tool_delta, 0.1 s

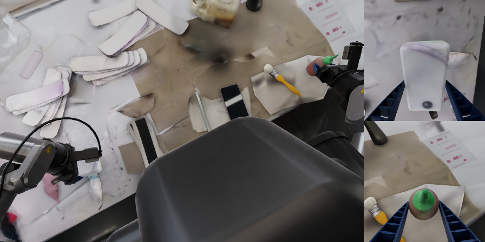R 523 798 343, 0 71 70, 100 0 0, 53. L -368 828 -28, 6 99 -16, 30 -17 -94, 70. Camera 905, 0 99 17, 100 0 0

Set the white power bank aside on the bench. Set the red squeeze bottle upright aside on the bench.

R508505508498500502489 L496491498502500502484
